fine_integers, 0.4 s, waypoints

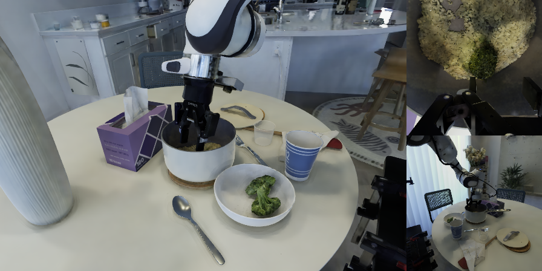R 628 106 106, -1 28 -96, -97 21 7, 60. Camera 302 503 435, 50 -70 -51, -82 -57 -3
62802,10620,10605,-18381,23075,3357,6027

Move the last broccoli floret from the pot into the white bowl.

64191,12018,3316,-18980,22355,2616,5974
